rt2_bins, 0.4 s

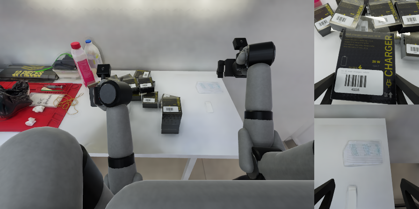R 626 -245 184, 72 -2 -70, -2 -100 1, 90. L 512 238 142, 72 3 -70, 5 -100 1, 75. Base. Camera 64 63 562, 70 0 -72, 0 -100 0

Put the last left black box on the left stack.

0 128 131 128 130 128 130 0 128 125 125 129 128 130 89 128 128 128
